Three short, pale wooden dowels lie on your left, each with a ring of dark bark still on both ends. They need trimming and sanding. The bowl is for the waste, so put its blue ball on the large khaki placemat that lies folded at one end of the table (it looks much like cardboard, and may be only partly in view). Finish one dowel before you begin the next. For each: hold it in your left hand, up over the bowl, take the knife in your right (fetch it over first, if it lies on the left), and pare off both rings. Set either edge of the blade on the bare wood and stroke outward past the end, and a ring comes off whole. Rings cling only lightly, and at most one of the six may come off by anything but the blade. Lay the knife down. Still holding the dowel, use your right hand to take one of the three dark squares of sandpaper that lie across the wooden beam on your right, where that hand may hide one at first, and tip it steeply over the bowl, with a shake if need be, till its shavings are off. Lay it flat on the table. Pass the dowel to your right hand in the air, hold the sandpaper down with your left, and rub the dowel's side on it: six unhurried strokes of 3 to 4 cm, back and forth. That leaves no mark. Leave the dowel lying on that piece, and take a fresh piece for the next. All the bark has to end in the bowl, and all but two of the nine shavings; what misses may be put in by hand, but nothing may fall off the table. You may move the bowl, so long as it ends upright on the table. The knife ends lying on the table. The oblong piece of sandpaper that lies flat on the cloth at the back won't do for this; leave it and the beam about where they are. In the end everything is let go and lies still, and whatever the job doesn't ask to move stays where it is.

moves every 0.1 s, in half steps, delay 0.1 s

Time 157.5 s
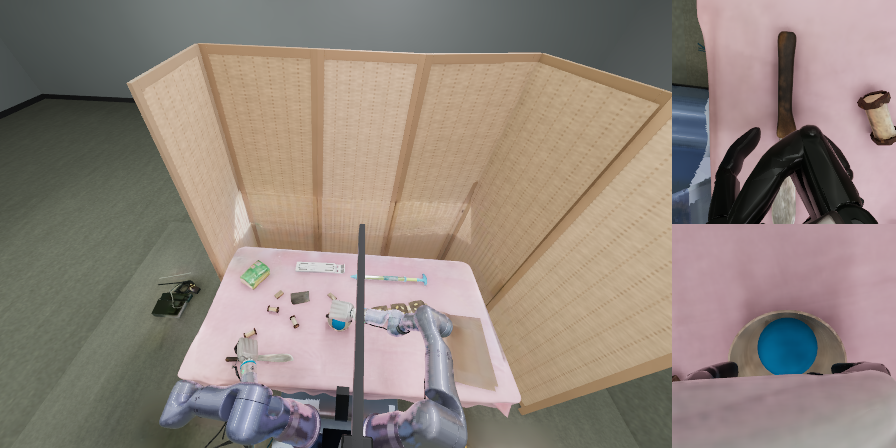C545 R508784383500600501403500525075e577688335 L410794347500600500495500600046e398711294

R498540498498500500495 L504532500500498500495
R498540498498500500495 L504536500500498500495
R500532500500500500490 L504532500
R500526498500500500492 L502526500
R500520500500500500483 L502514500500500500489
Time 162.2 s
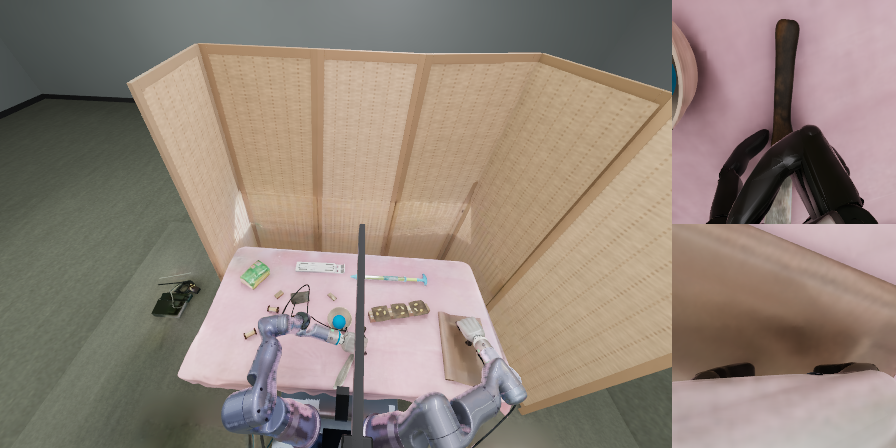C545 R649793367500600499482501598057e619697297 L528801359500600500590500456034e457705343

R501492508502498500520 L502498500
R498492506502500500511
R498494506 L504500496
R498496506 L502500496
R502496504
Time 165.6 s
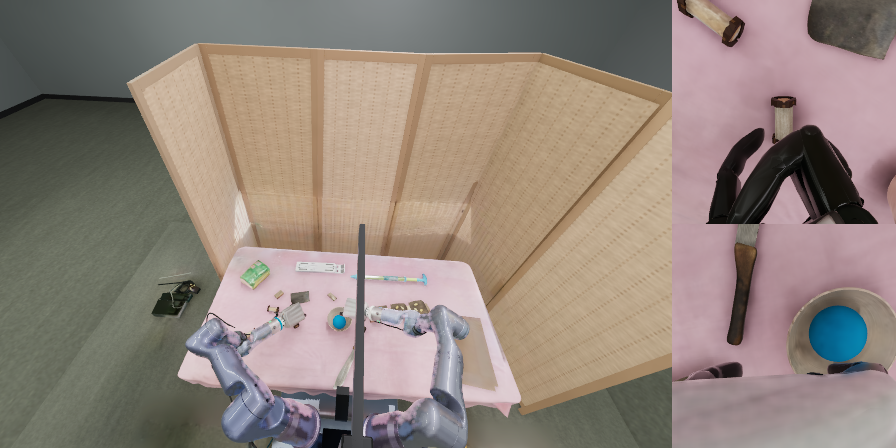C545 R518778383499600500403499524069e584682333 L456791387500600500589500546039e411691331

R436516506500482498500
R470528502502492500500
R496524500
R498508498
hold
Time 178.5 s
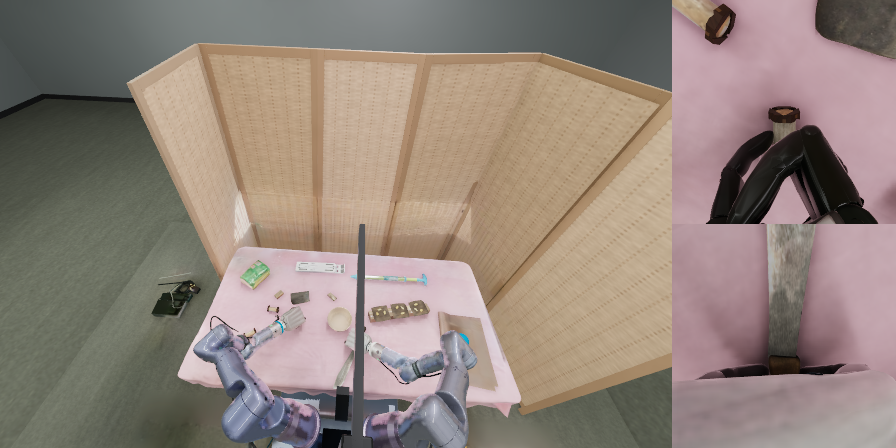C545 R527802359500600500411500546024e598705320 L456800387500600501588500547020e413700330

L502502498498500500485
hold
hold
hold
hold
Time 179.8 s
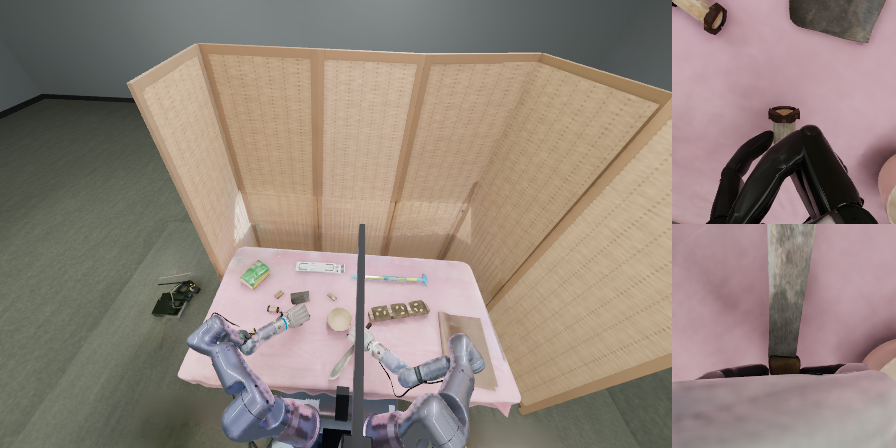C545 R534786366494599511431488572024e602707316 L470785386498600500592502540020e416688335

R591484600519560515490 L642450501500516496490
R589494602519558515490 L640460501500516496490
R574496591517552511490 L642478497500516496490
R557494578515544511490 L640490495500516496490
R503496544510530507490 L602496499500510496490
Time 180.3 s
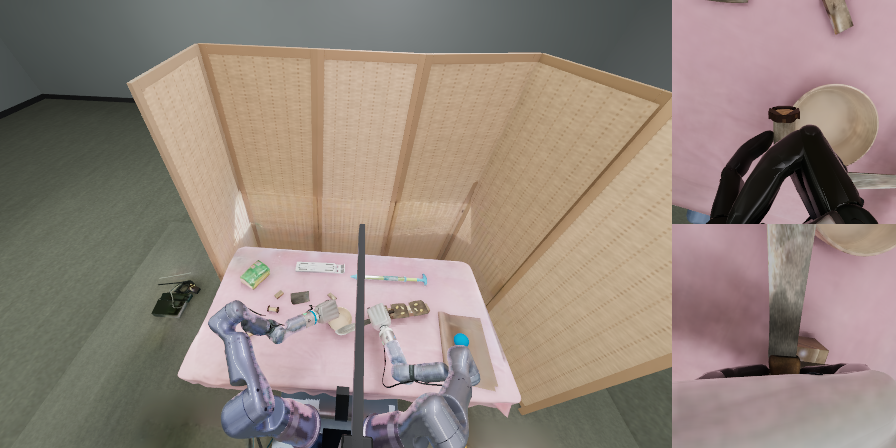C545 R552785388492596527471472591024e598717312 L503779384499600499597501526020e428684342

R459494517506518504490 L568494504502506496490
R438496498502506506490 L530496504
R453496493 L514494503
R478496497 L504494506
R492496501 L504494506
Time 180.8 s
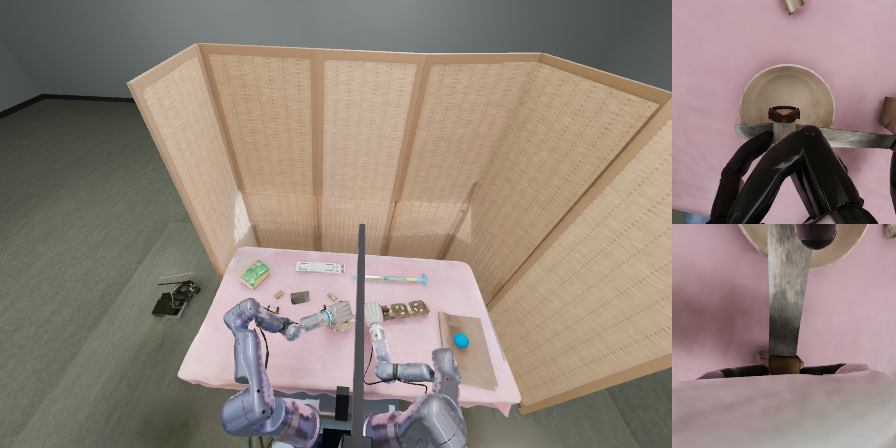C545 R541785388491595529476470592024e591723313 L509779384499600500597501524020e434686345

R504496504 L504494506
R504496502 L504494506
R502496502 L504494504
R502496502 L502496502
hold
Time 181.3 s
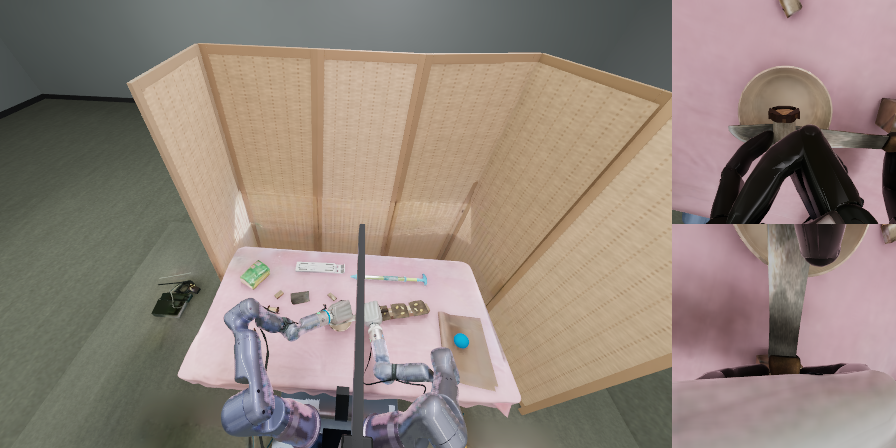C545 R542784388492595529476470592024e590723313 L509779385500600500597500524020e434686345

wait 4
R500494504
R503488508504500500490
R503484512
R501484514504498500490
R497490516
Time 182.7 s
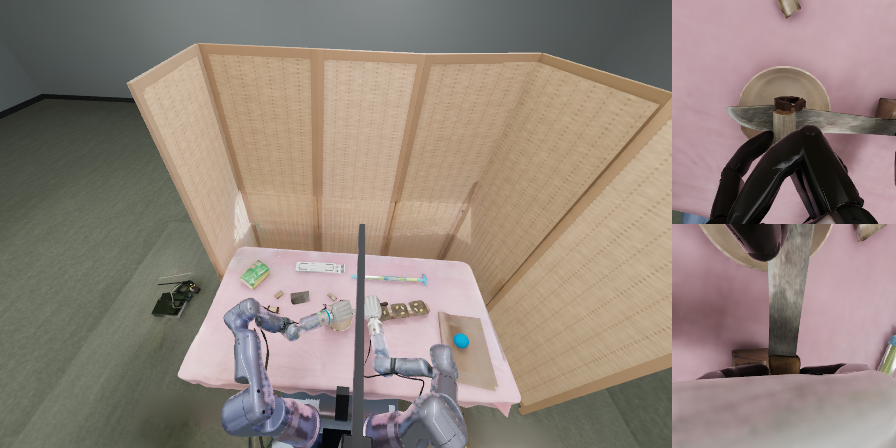C545 R541780395492594532476467591024e589720317 L510778385500600500597500524020e434686345

R499504510488500497490 L500500504
R502514502476500494490 L498500506
R496512506457500491490 L497500514
R495506514445500488490 L497498518
R489494519441502490490 L497498518
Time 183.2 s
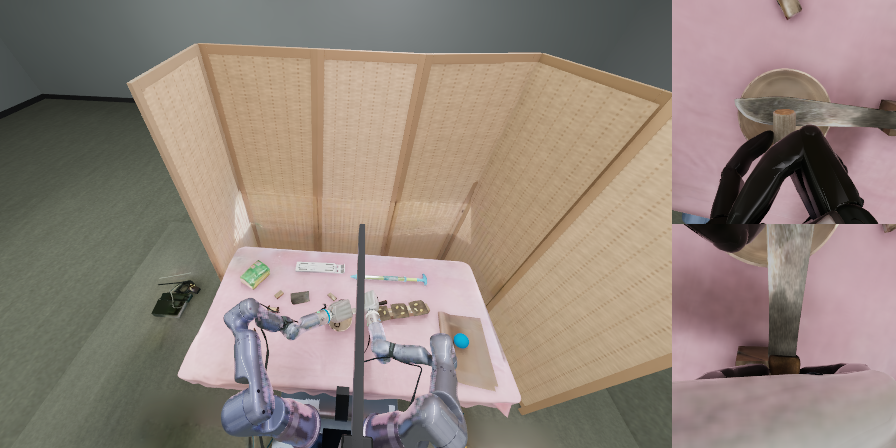C545 R541783397501600504473496596024e586710324 L509779387500600500597500524020e434686345

R491492515437504488490 L497498514
R492486507458504495490 L499498510
R490482499474504502490 L500498506
R497486492488502501490
R501488488
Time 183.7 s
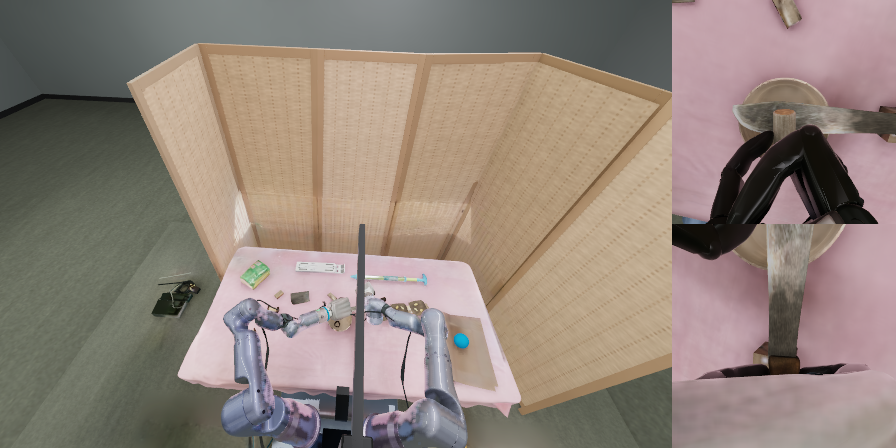C545 R540780398507596472476529593024e579693334 L509779388500600500597500524020e434686345

R505494482
R507498482
R507496482
R507496482
R507494484
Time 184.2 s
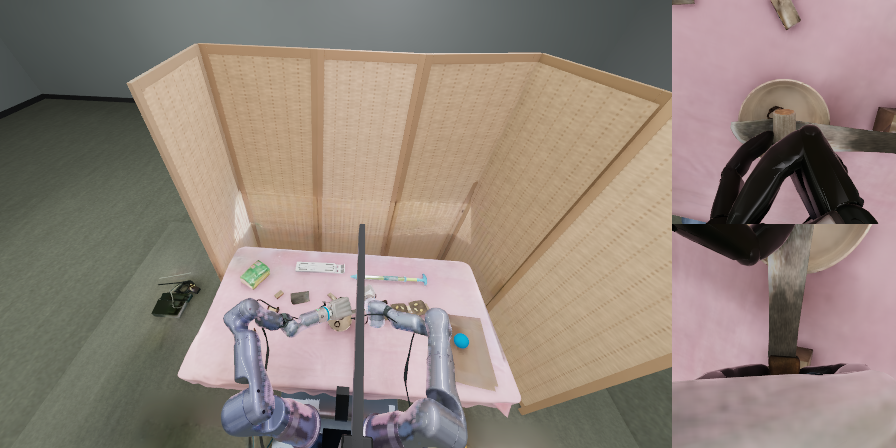C545 R541779392507596472476529593024e581691334 L509778389500600500597500524020e434686345

R509492485
R505494492
hold
hold
hold
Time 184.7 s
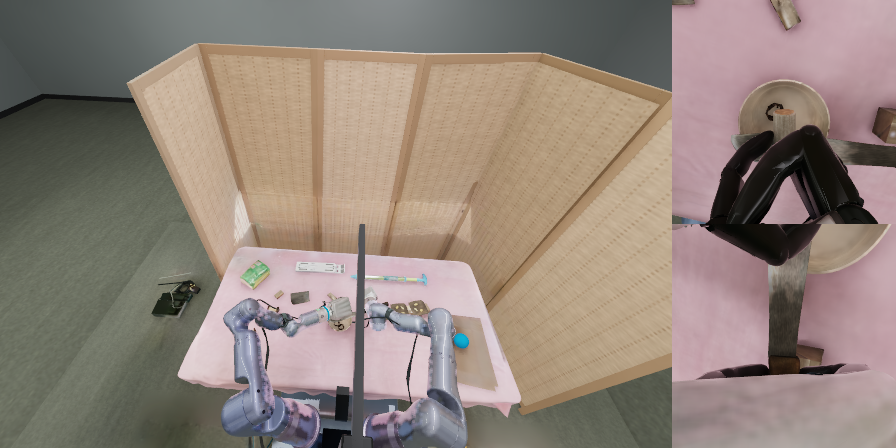C545 R541779392507596473476528593024e583693333 L509778388500600500597500524020e431686344

R499508514506500504490 L494492496
R498516526510502505490 L486484495
R500514562523502509490 L459480489503500488490
R502508594533504514490 L439478484507498478490
R508512596533504512490 L414486476512498467490
R503518582529502510490 L404488470513498457490
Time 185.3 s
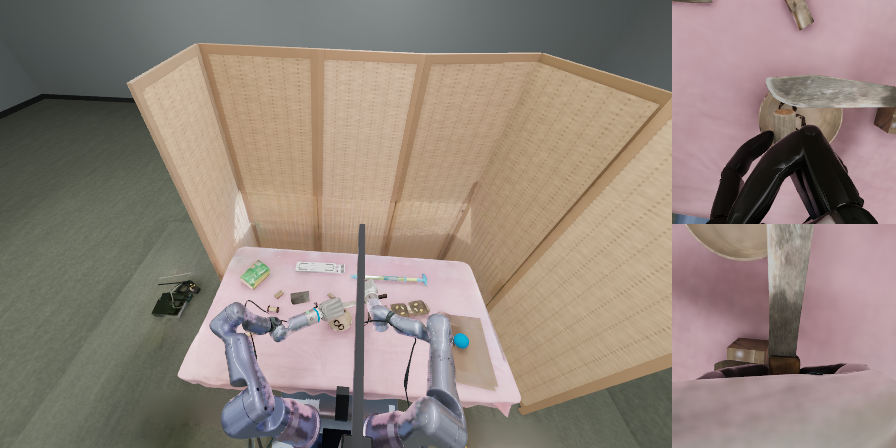C545 R542781411496600496478503598024e581703330 L495773385521598505594479525020e420692336

R499552546516500505490 L393498465515500457490
R499580516 L399494462517500455490
R496586498 L418494465513500461490
R496574496 L432496470512500467490
R498554496 L455496481509500477490
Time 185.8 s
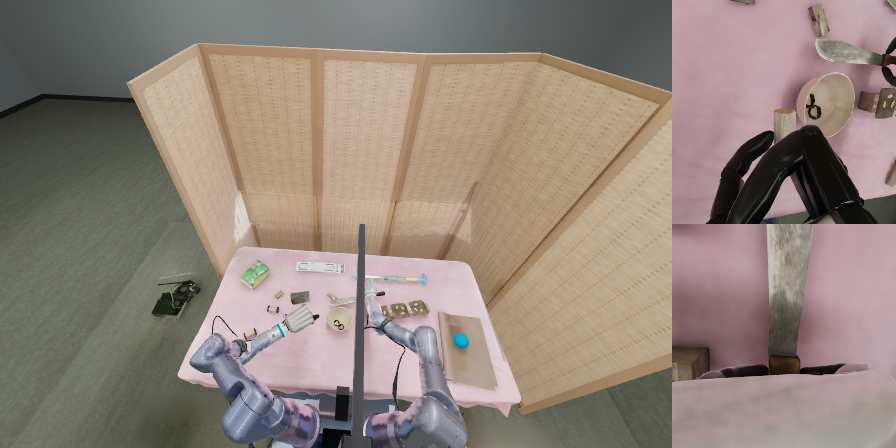C545 R543797415494600501479498598024e575714327 L474772378551584515581446522020e410707324

R496536496 L471500486505500488490
R496514500500498500514 L490498493502500494490
R498502500500498500511 L496500496
R498498500500500500522
R500498500500500500514
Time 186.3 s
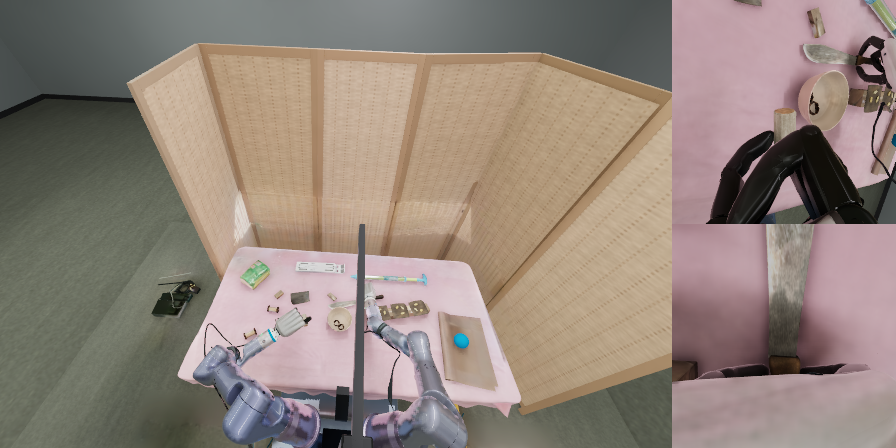C545 R542801415495600501478498597030e571718325 L471772376556581517578442521020e411714319

R500498500500500502508
hold
hold
hold
hold
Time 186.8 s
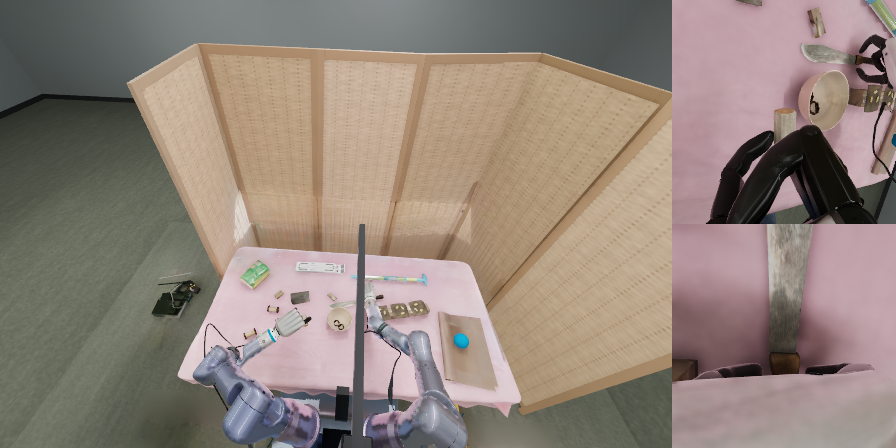C545 R542800415494600501477498597035e574715326 L471772376556581517578442521020e411714319

R498482500
R498466500
R513434487500502500511
R524410474500504498511
R547428453500506496527
R560458432500506494524
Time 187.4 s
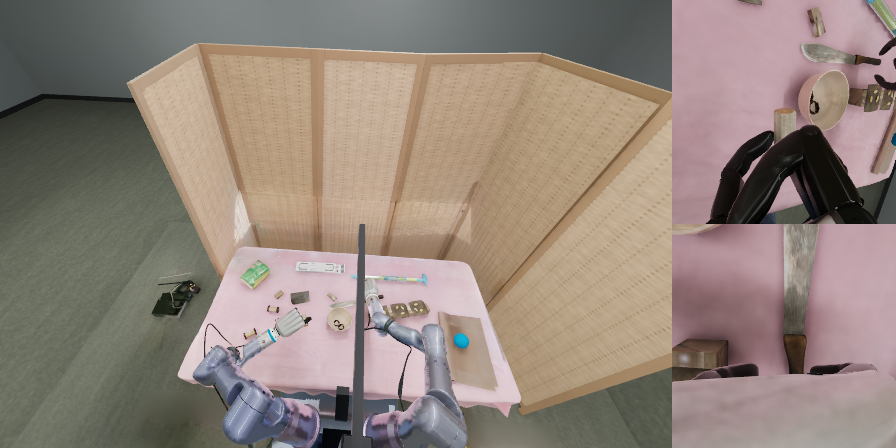C545 R545785410495600501478498598053e584709326 L471772376556581517578442521020e411714319

R565484422497506492533
R563488426499504492525
R547500447500502496519
R530510468500502498510
R511508485500502498506
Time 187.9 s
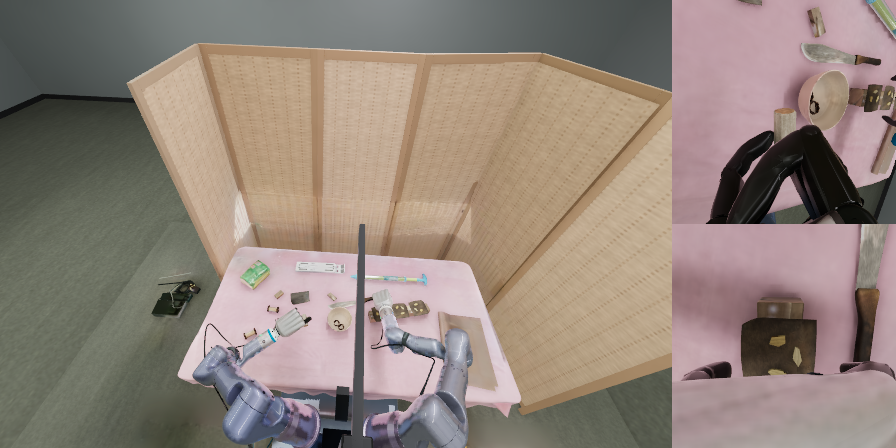C545 R558783394500600500481500598089e597705321 L471772376556581517578442521020e411714319

R504504494
hold
hold
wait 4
R500512502
R502524504500502500500
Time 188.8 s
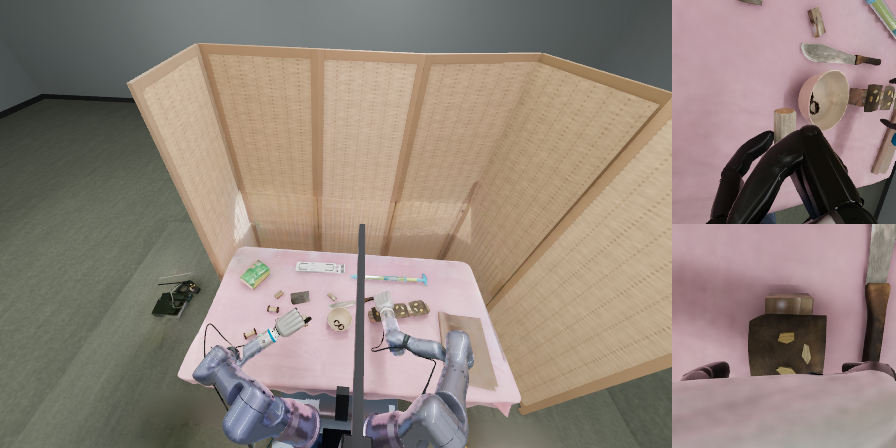C545 R558785393500600500482500598090e597707320 L471772376556581517578442521020e411714319

R502534502500504500500
R502538502
R502534500
R502526500
R502514500500502500486
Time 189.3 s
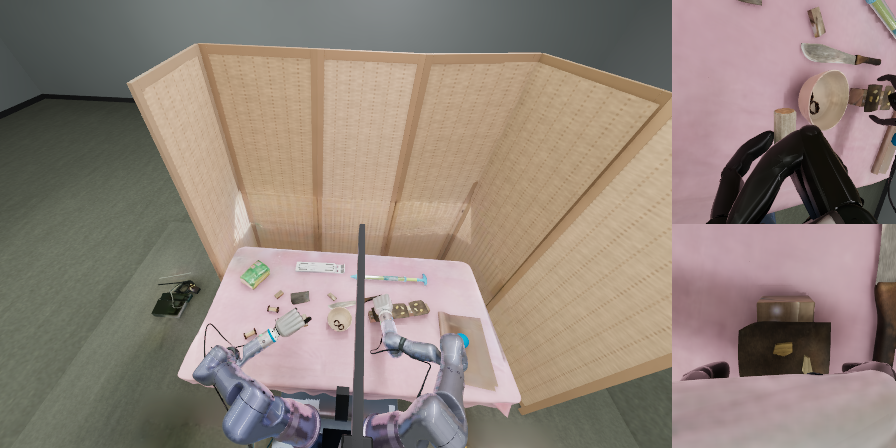C545 R558793394500600500484500599089e595711320 L471772376556581517578442521020e411714319

R502506500500502500486
R502502502500500500488
R502500502500500500495
R502500500500500500494
R502500502500502500495
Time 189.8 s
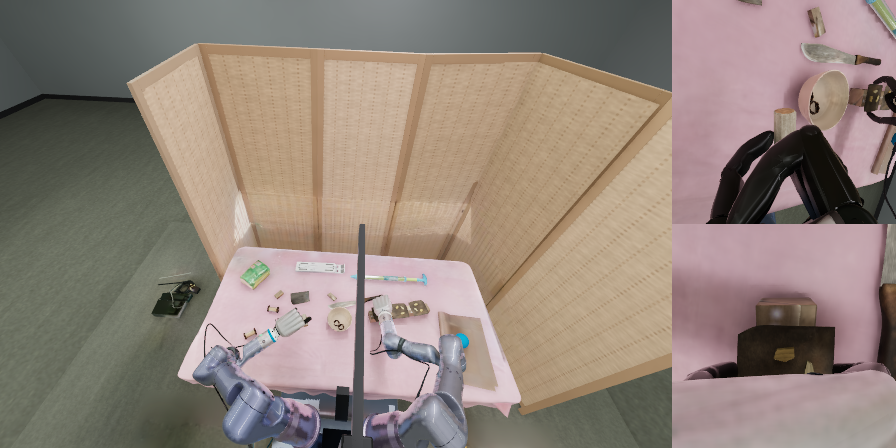C545 R558793394500600500484500599074e594712319 L471772376556581517578442521020e411714319

R502500500500500500488
R500500500500500500489
R500500500500500500489
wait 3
R500488500
R500474500
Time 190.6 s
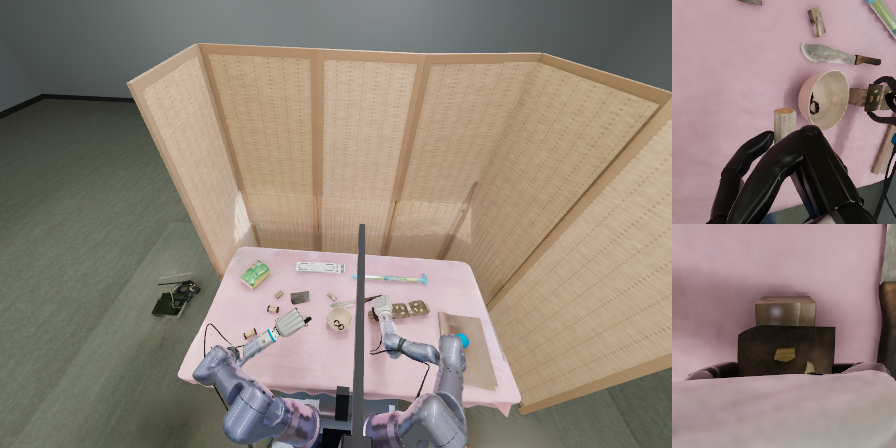C545 R559792394500600500484501599073e594710320 L471772376556581517578442521020e411714319

R488450501500500504490
R476436498500500506490
R439450494499498514490
R411472486497496520490
R389486481496494524490
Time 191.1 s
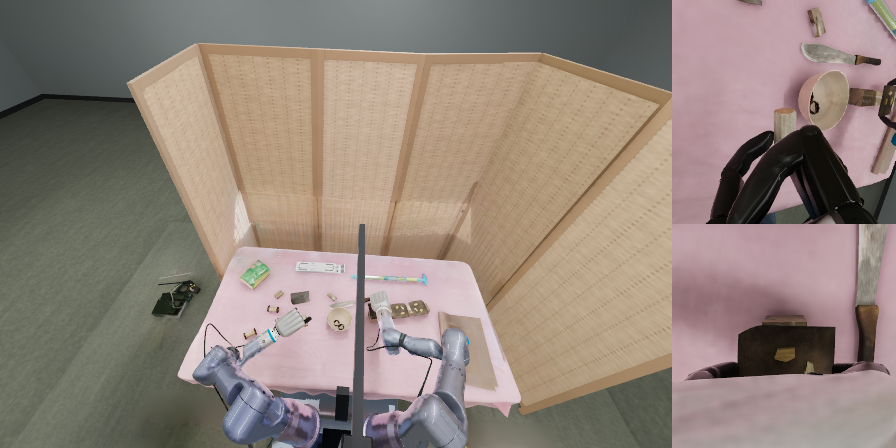C545 R548782392491600499483500599073e593707323 L471772376556581517578442521020e411714319

R380490480494496526490
R378492478494496528490
R378492478494494528490
R380492480494494526490
R380492480496496526490
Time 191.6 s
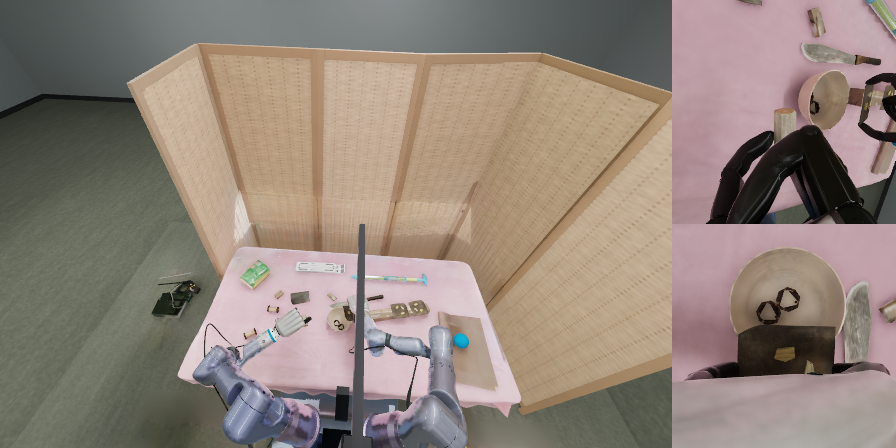C545 R517779387468594493479500598073e584710326 L471772376556581517578442521020e411714319

R399494483495496522490
R415494486497496518490
R449494493494498528490
R474494496491498541490
R506494504489500545490
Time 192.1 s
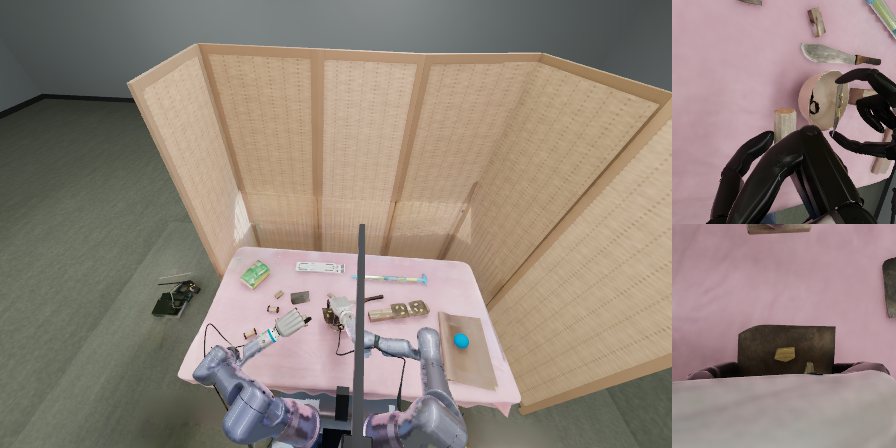C545 R499778384444582487477500597073e580716324 L471772376556581517578442521020e411714319

R512494503491498547490
R518494505491500547490
R516492505489500547490
R514492503489498549490
R516494503489498549490
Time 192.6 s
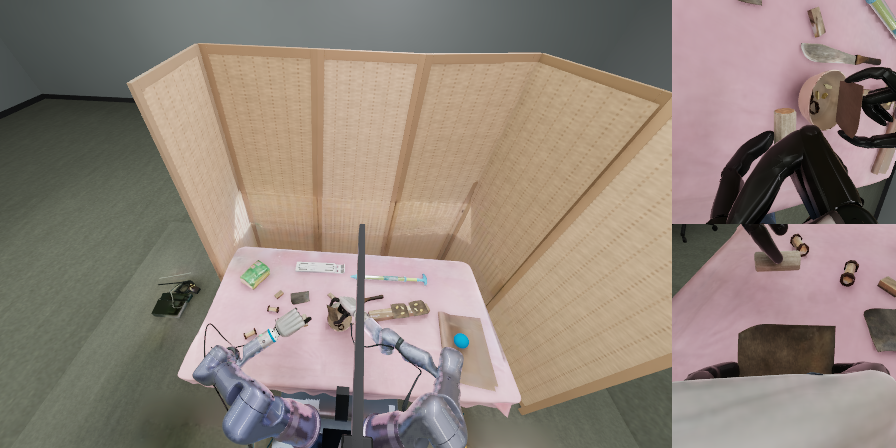C545 R502776385415548480477500597073e591724310 L471772376556581517578442521020e411714319

R516498501489498549490
R514496501489500549490
R510496499490500539490
R506496500494500528490
R502496500497500514490
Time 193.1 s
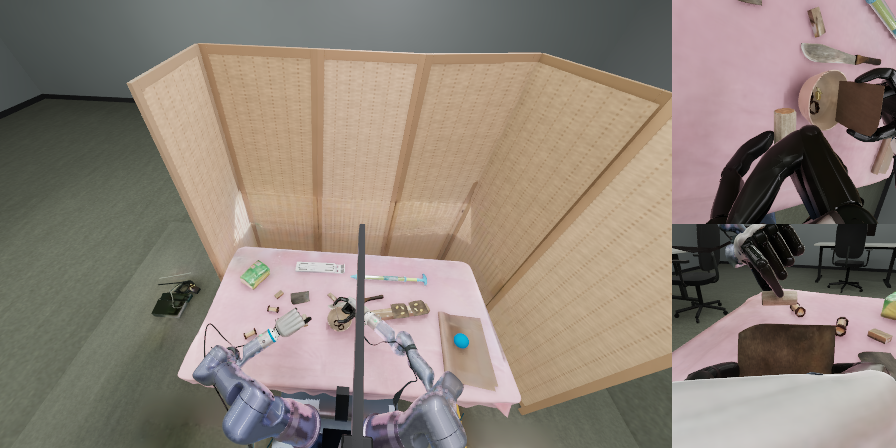C545 R506775386403513477477500597073e586734299 L471772376556581517578442521020e411714319

hold
R498496500
hold
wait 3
R516502493502500494490
R529504486503500486490
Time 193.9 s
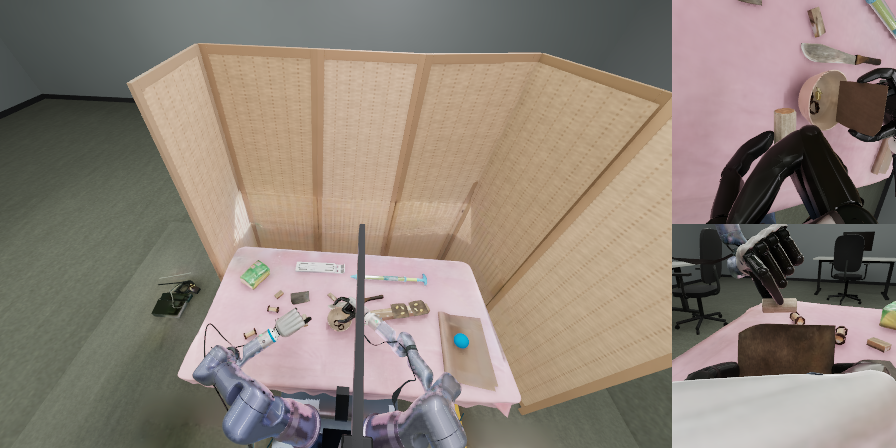C545 R508775385404514477477500597073e591732297 L471772376556581517578442521020e411714319

R568510473506502468490
R596514464509504451490
R621520456512506439490
R629520450514506435490
R635520449514508433490
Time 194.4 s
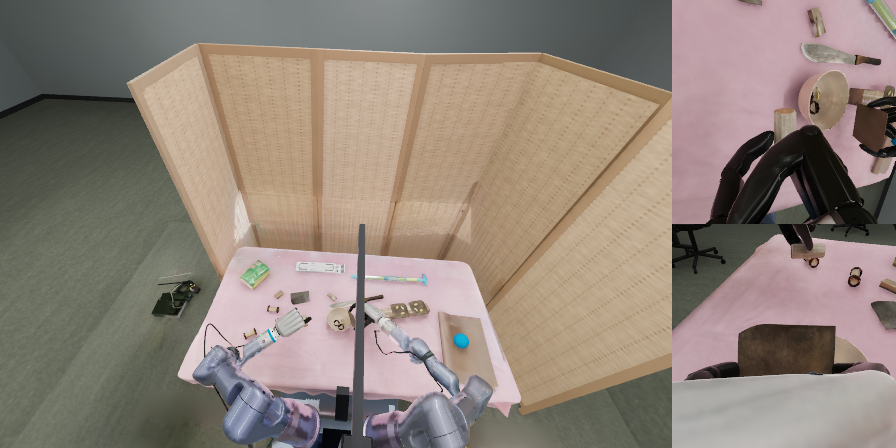C545 R533778374420558484481500598073e609719292 L471772376556581517578442521020e411714319

R635518449514508433490
R627524452512506435490
R619532454510506437490
R596548462510504441490
R576562469508502445490
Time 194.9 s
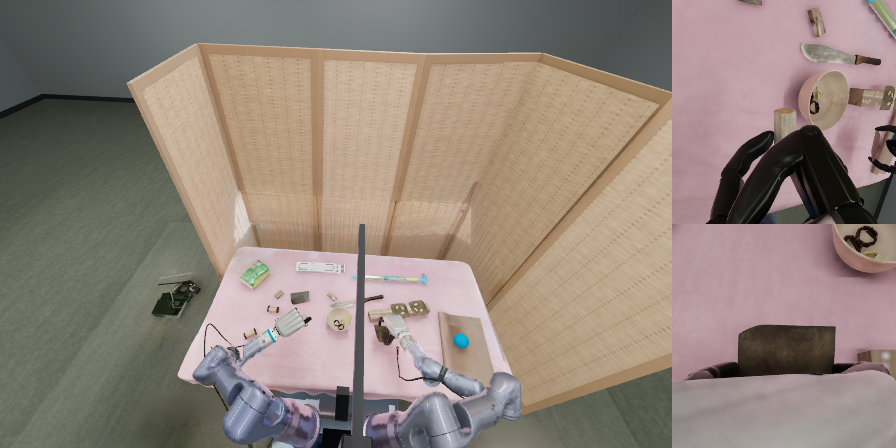C545 R561786364460592494484500599073e617707290 L471772376556581517578442521020e411714319

R556566472507502453490
R551566479507502457490e471560486
R527552486504500476490
R506538494502502494490
R500518500500500498514
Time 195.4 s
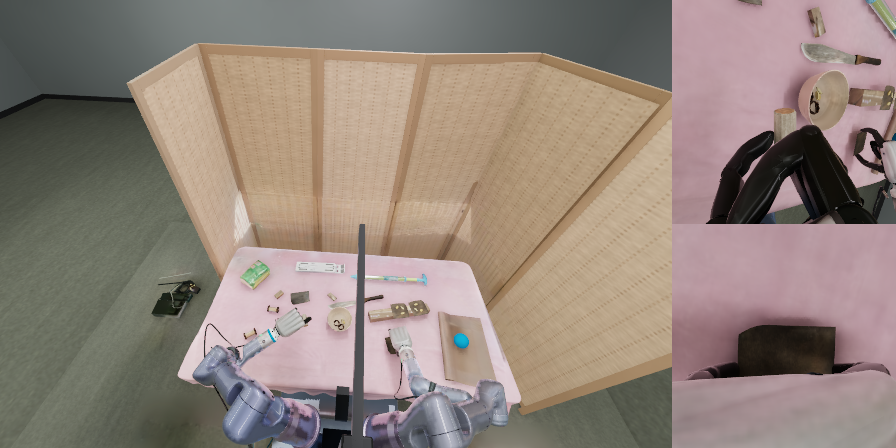C545 R571800359488599498485500599073e613716288 L471772376556581517578442521020e411714319

R500506500500500500505
R500500502500500500512
R502500500500500500511
R502500500500500500506
hold
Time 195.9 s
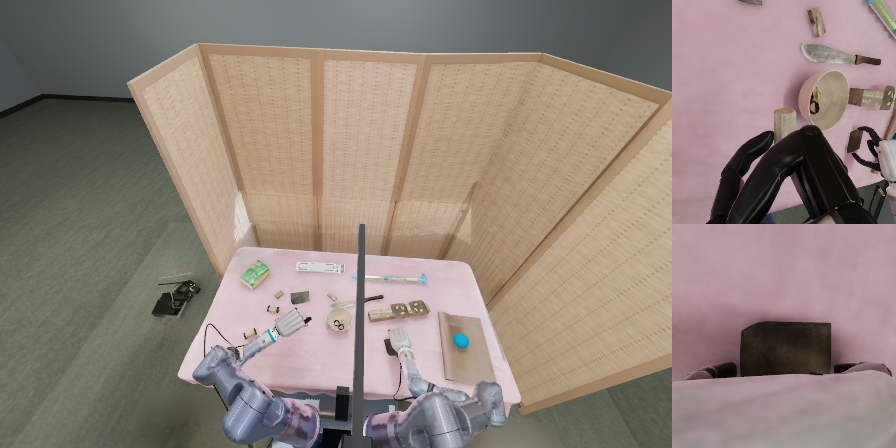C545 R571801359488599498485500599078e613717288 L471772376556581517578442521020e411714319

hold
hold
R498484502
R496466502
R467450512497498518500
R441444522492496537500
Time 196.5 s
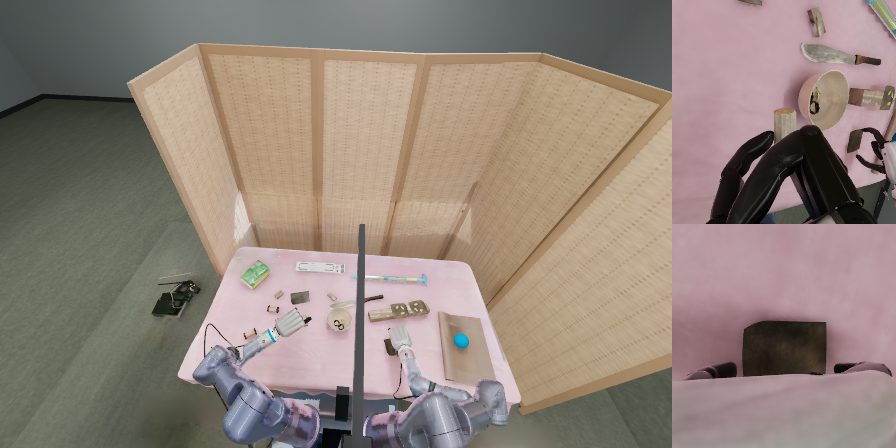C545 R566793361479598496484500599079e614713290 L471772376556581517578442521020e411714319

R416438532489494549500 L516500499
R400438537488494557500 L530500498
R392436539488492561496 L564498496
R394436539488492561500 L588498494
R394436539488492561500 L610500491
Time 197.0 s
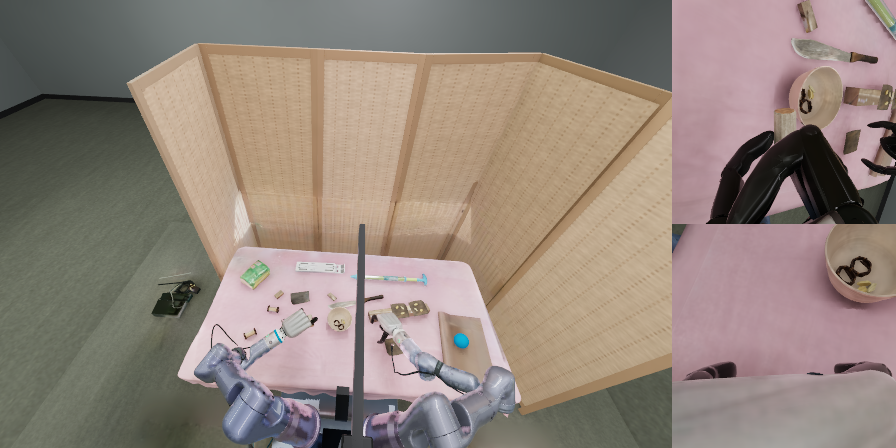C545 R540777370432572484479501598079e615709295 L485772375555581518579442521020e414714322

R392436537488492561500 L620502490
R397454525488492555500 L615500488
R401472512489492551500 L608500489
R426492501492496537500 L576500493
R451504493495498522500 L552500493
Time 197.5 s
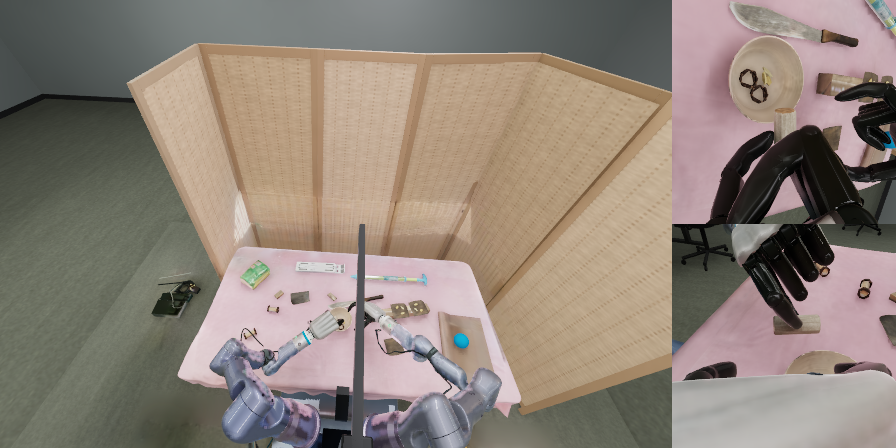C545 R519769375411538475473500596079e609718296 L508772373556581517579442521020e420717325

R480506495499500510500 L522500499
R492502499 L510500497
hold
hold
hold
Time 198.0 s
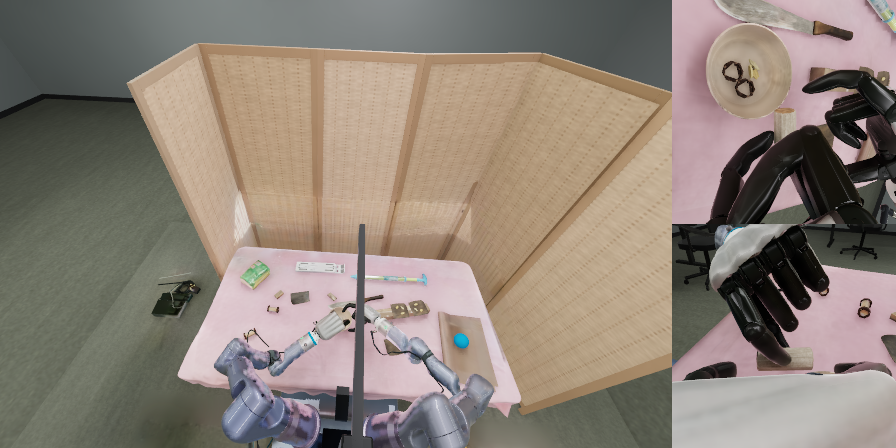C545 R516770374409534475473499596078e604724294 L511772373556581517578442521020e422718326

R490504497500498500493
R480506495500500500493
R474506494500500500492
R472506494
R482504497498498500486
R492502497498498500488
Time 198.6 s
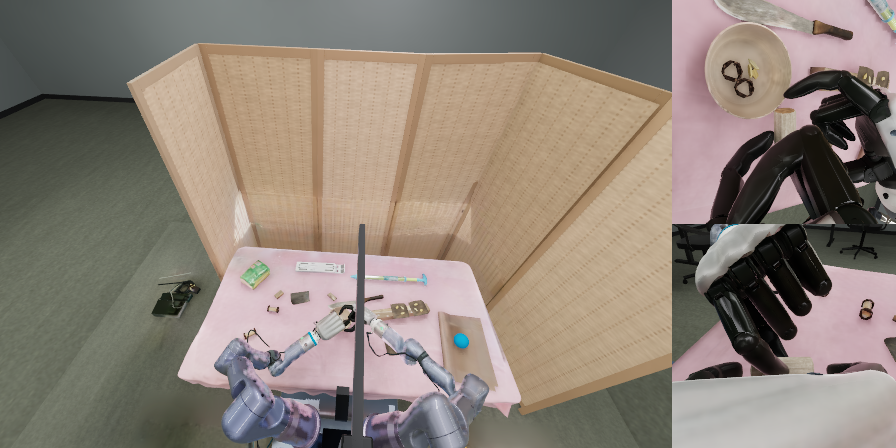C545 R511771373409534475473500596060e603725295 L511772373556581517578442521020e423718326

R500502500500500500488
R500502500500502500493
R500502500500502500483
R500500500500500500485
R500500500500500500486
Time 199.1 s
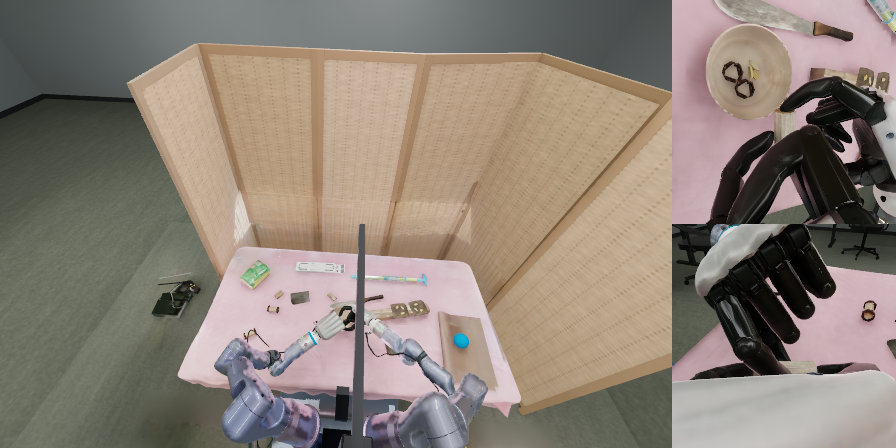C545 R511771373409534475473500596049e602726295 L511772373556581517578442522020e423718326

R500500500500500500486
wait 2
L502500498500500498518
L500500498500500498518
L500498498500500500533
L496500504500500500524
R510516503500502496490 L488490503500500500522
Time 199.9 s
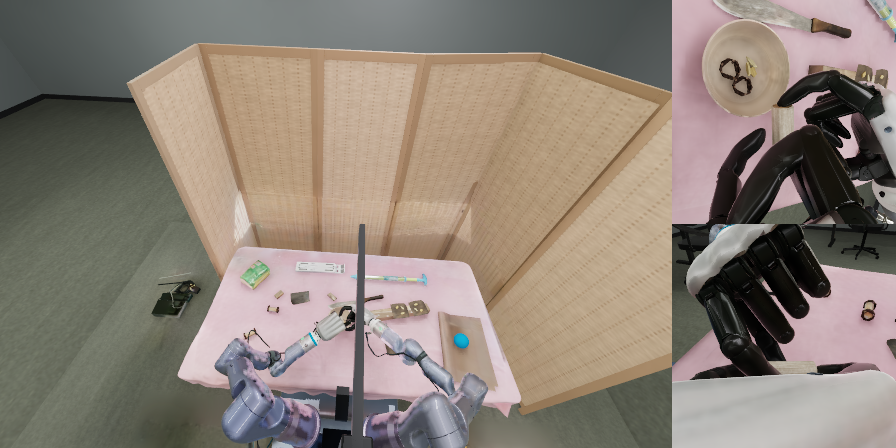C545 R511771373409534475473500596049e603725294 L511772372557581516578441521045e422717326

R522530507501502490490 L482478499502500502514
R562540498503506480490 L501490490499504510515
R593544488504508474490 L521508487497506518511
R623540482506512470490 L557528476494514532515
R631534475506512468490 L580544473493520545512
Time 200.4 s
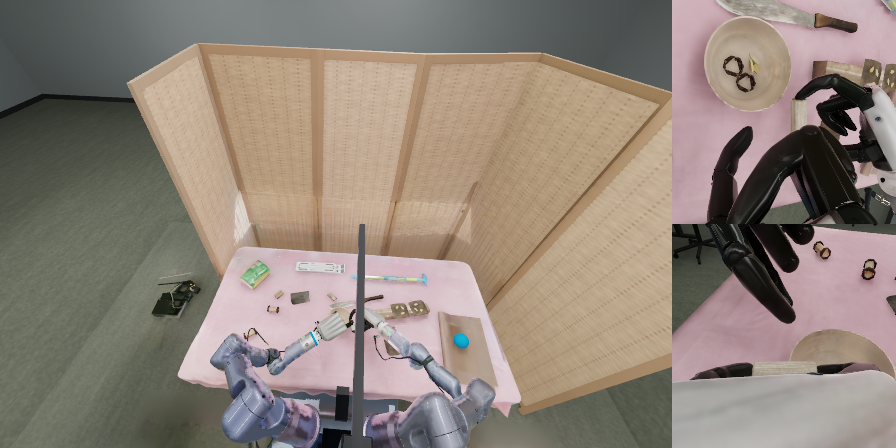C545 R533781371417553483480501598049e608722287 L517774369541590512589457516070e426711332

R637532473504510466490 L600554463491526553518
R637532473504510466490 L608560461490528557515
R637530473506512466490 L609560457488526555518
R637530473506512468490 L607560453487524551513
R617538476504510468490 L582562467488516535510
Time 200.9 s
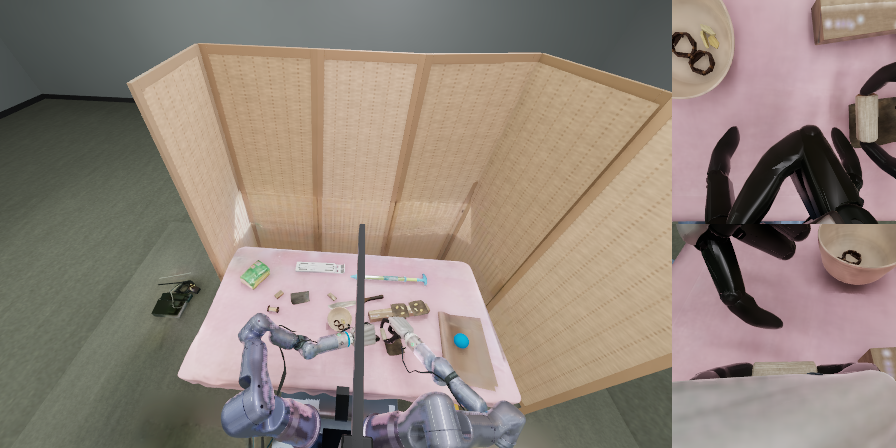C545 R567789365436576493491501600049e614718272 L543789361496600502600504495094e446705341

R599548480504510470490e487514455 L559560482495510520506
R553548489505508480490 L532552494499504510500
R520544495503504486490 L522538495
R496522498e486518499 L510520501
R498506500 L502506500
